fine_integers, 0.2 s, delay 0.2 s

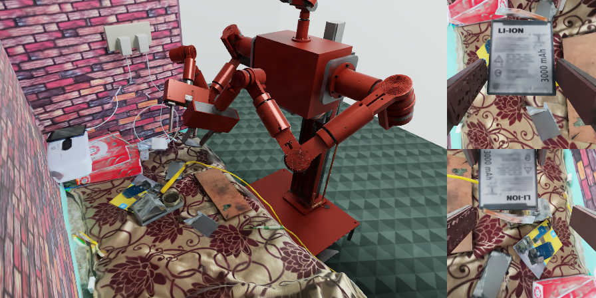R 439 -106 263, 45 51 -74, 89 -18 41, 89. L 438 -30 256, 28 -48 -83, -91 15 -39, 63. Camera 819 717 793, -46 -68 -56, -83 56 0
43852,-10569,26299,-20887,-19641,-11068,8903,43832,-3034,25598,17961,-23247,8855,6285

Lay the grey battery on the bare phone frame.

42892,-7815,26877,-21015,-20206,-10120,9008,43700,-3178,25698,18015,-23228,8747,5158
